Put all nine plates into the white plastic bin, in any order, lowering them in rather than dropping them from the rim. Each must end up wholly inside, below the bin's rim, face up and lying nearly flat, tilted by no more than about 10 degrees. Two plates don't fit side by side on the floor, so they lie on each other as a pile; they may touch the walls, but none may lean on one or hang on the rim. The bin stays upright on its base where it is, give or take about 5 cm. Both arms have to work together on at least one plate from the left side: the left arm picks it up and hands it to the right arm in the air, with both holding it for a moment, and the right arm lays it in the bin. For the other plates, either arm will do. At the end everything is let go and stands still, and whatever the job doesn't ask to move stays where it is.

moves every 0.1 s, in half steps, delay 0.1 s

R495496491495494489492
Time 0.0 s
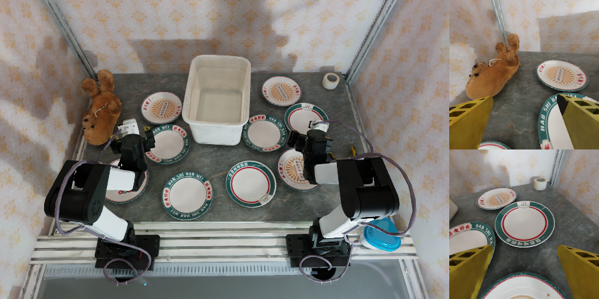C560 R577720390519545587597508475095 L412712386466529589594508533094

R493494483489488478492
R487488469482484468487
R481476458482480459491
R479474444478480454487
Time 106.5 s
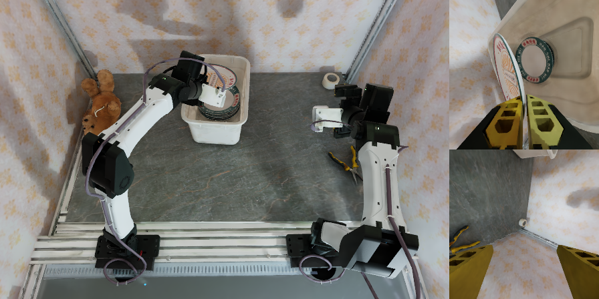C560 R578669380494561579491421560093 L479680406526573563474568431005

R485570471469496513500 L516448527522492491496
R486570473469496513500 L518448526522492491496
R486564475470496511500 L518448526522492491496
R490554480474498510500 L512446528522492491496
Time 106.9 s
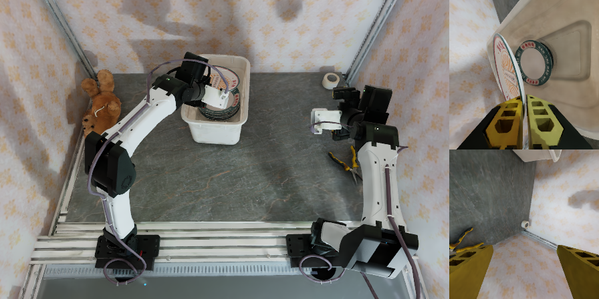C560 R577672379491565576492424564093 L482682406526574562473567431005

R493544483479498508500 L507442529522492491496
R496530487485500505500 L503438530524490491496
R499516490492500502500 L502436529524490489496
R501504496 L502438529524490489496
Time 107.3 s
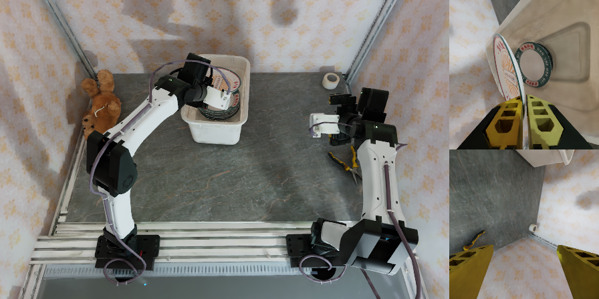C560 R576678377488571570494429570093 L483682406526574562473567431005

L502438529524490489496
L504438528522492489496
L505444524520494490496
L506454519518496491496
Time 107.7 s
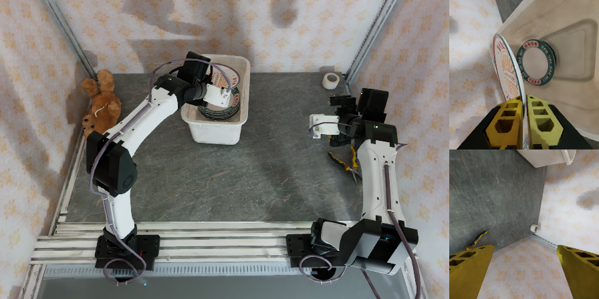C560 R576678376488571569494430571093 L482678408524571566476571434005

L505472511513498494496
L503482503507500496496
L501490498
L499494496
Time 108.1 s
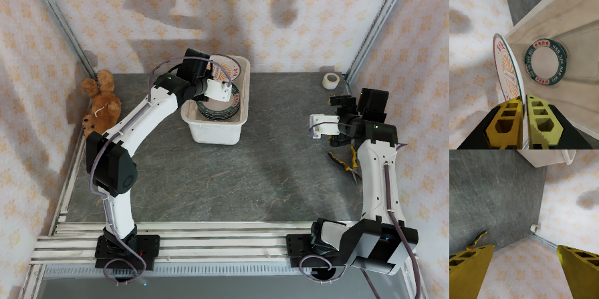C560 R576678376488571569494430571093 L483675410525566570479575437005

L498496494
L498498494
L498498494
L498498494
L498500494
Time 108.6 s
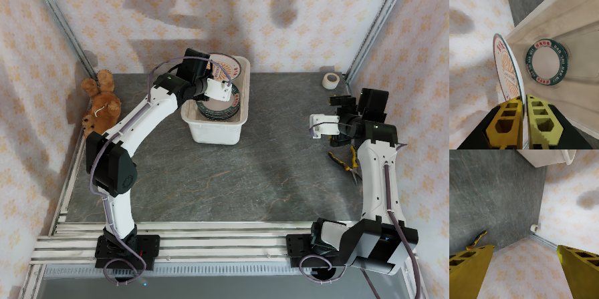C560 R576678376488571569494430571093 L483675410526566571479575438005

L499502496
L501504498
L502506499
L502506499
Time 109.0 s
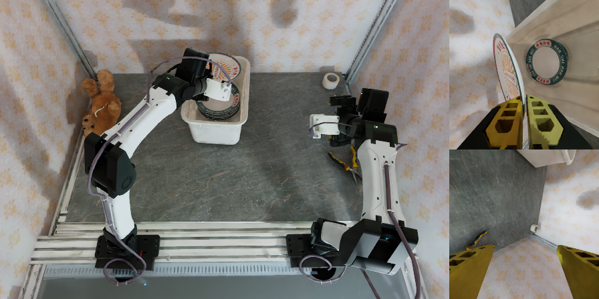C560 R576678376488571569494430571093 L483674410526566571479575438005

L502506499
L502506499
L500506500
L502530506493502504496
L503552512487502506496
L504580520481504508496
L506608527478504509496
L510630533474506512496
L504608528478504511496
L500600529482504509496
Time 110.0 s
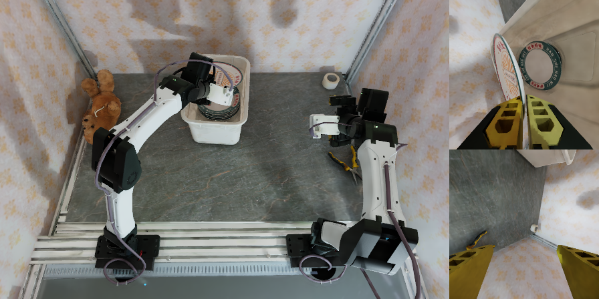C560 R576678376488571569494430571093 L485688412525573564475568431005

L500592529485504506496
L502592529485504506496
L501594525487504506514
L499592519492502507500
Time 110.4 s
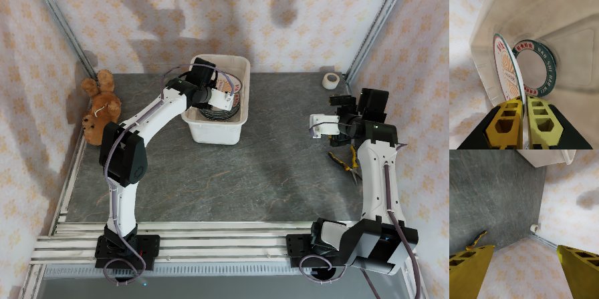C560 R576678376488571570494430571093 L485697414524576560474564428007

L498578513488502508509
L493586504476502511500
L492596500467502516505
L489606499458504519506
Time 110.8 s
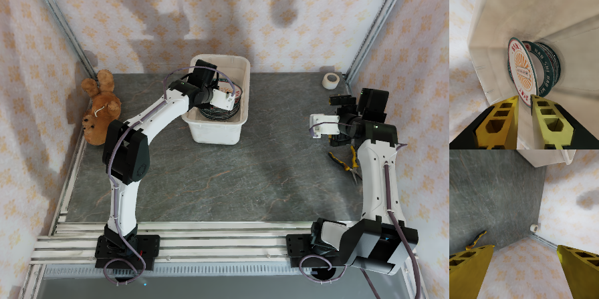C560 R576678377488571570494429571093 L487696418526573563476568431018

L480630481447504524507
L471652465440504528500
L466648454443502527517
L463626446451502525515
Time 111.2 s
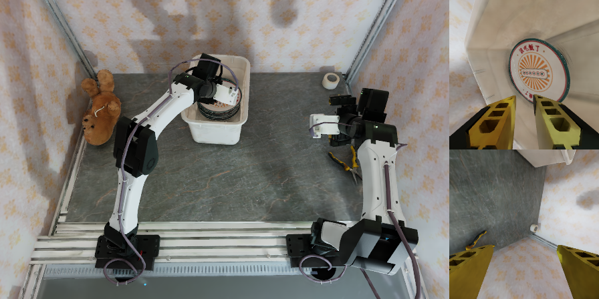C560 R576678377488571570494429571093 L489701421524579557473562426032

L462602442458502521508
L466564448467502516500
L466536449475502514500
L462486442482502509500
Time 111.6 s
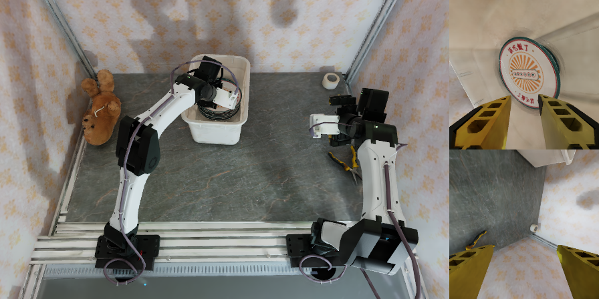C560 R576678377488571570494429571093 L488704420523581554472559424039

L458440435490500507500
L454418415495500506511
L452420400497498505511
L448448386496496507531
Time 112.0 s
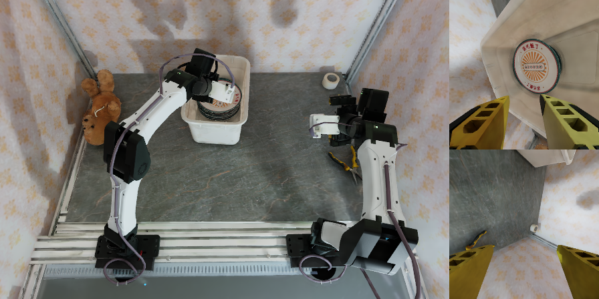C560 R576678377488571570494429571093 L484682412527574562476568430050

L456466386496496507525
L465490402494494508532
L469504424494494508520
L474530455491492511511
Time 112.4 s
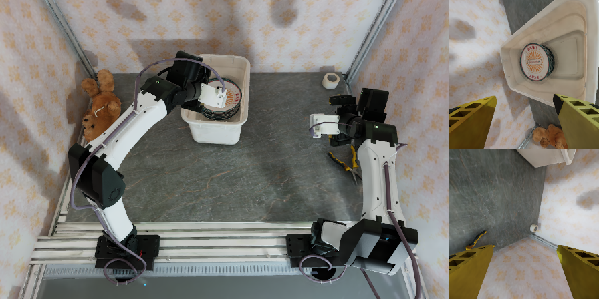C560 R576678377488571570494429571093 L480667396530567568478574437093

L479554477485492513500
L483566491481494514500
L485568492479494514500
L485566492479496514500
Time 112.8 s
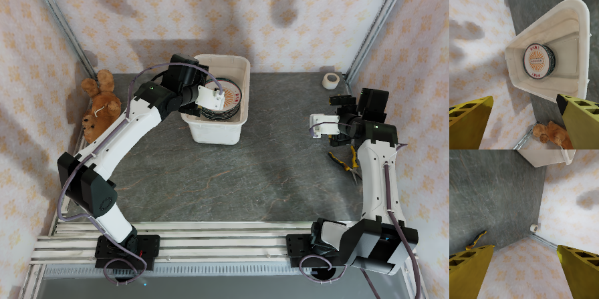C560 R576678377488571570494429571093 L479666395530565570480576438093

L485566492479496514500
L487564491479496514500
L487560491481498514500
L490552493483498511500
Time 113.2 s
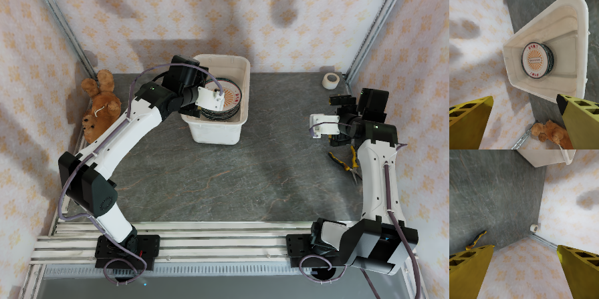C560 R576678377488571570494429571093 L478669395527568568479574436093

L491536492488498510500
L494518493493500504500
L497504497
hold
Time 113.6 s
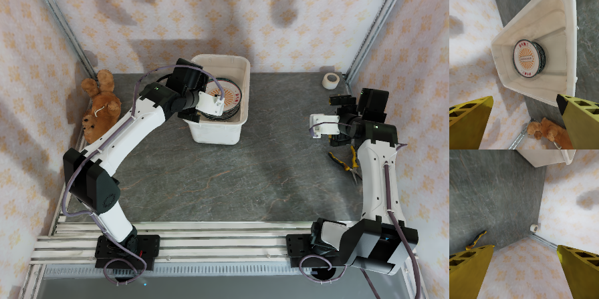C560 R576678377488571570494429571093 L477674394524573565476569432093

L502496499
L502496499
L502496499
L504496499
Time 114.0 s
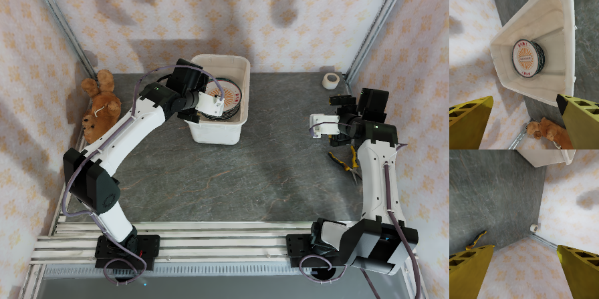C560 R576678377488571570494429571093 L477674393524573564476569431093

L504496499
L502496499
L500496500
L501496502
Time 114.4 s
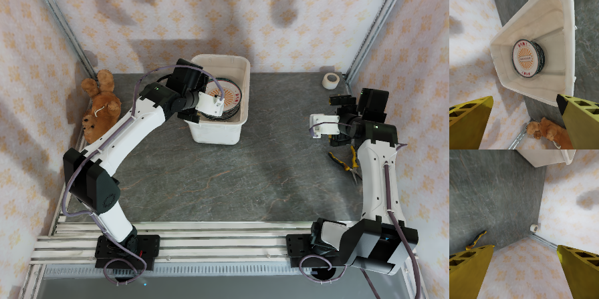C560 R576678377488571570494429571093 L477674393524573564476569431093

L502496499
L502496499
L500496500
L501496502
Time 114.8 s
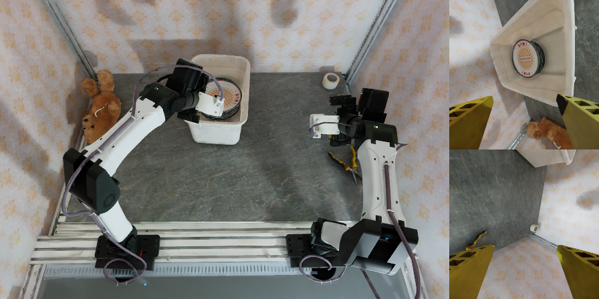C560 R576678377488571570494429571093 L477674393524573564476569431093

L501496502
L502494501
L501494502
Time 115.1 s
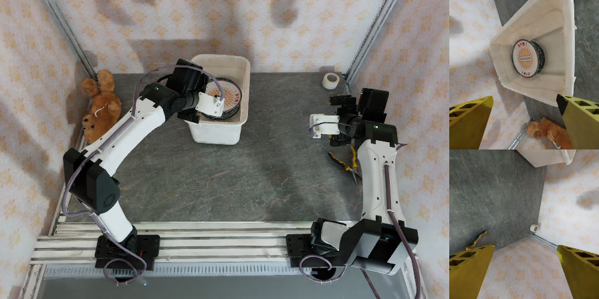C560 R576678377488571570494429571093 L477674393524573564476569431093

L501496502
L501496502
L502496499
L502496499
L502496501
L501496502
L501496502
L501496502
L502496499
done
